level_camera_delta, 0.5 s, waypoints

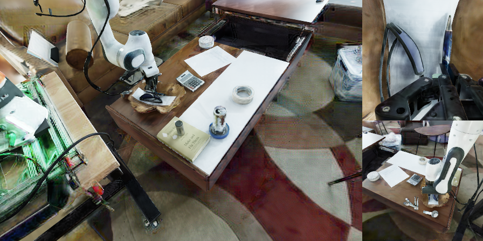R -239 711 772, -3 100 -1, 31 1 95, 8. Camera 746, -9 79 61, 99 12 0

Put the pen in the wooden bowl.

R508499496501503497517
